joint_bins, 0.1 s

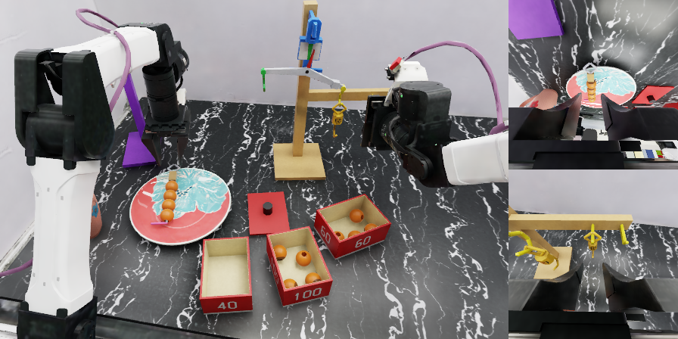R joints 22 102 57 29 13 4, 490 -143 144, 95 15 -27, 15 -99 1, 42. L joints -2 128 118 -80 -4 -15, 401 293 88, 0 5 -100, 23 -97 -5, 41. Camera -106 12 552, 72 13 -68, 16 -99 -2

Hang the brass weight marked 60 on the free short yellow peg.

139 120 118 133 138 129 120 128 128 128 128 128 128 118
